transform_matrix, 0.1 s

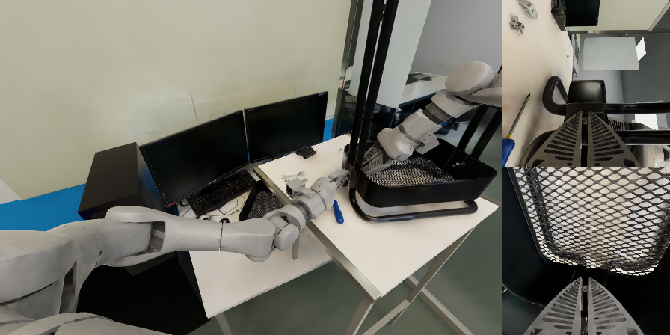R 649 -173 107, 11 52 -84, -95 -20 -25, 9. L 639 -128 102, 79 -61 -4, 3 -2 100, 7. Base. Head 13 36. Camera 46 35 547, 79 22 -58, 20 -98 -9
right matrix: 0.304 -0.946 0.115 0.649 -0.828 -0.203 0.523 -0.173 -0.471 -0.254 -0.845 0.107; gripper: 0.009
left matrix: 0.610 0.031 0.792 0.639 0.792 -0.021 -0.610 -0.128 -0.002 0.999 -0.037 0.102; gripper: 0.007
base: 0.000 0.000 0.000
head: 0.222 0.633

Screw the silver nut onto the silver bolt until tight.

right matrix: 0.347 -0.918 0.190 0.648 -0.818 -0.197 0.541 -0.175 -0.459 -0.343 -0.819 0.106; gripper: 0.010
left matrix: 0.610 0.029 0.792 0.639 0.793 -0.019 -0.609 -0.128 -0.003 0.999 -0.035 0.102; gripper: 0.008
base: 0.000 0.000 0.001
head: 0.224 0.634
